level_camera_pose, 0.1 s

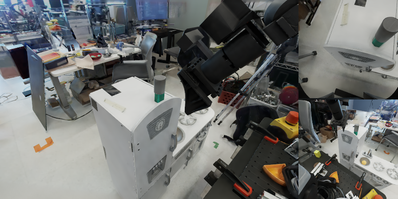R 120 240 314, -54 79 28, 51 4 86, 56. Camera 997, 0 57 82, 100 -1 0
R530560328446579528551504586056

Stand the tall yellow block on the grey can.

R530556321439573529549507587056
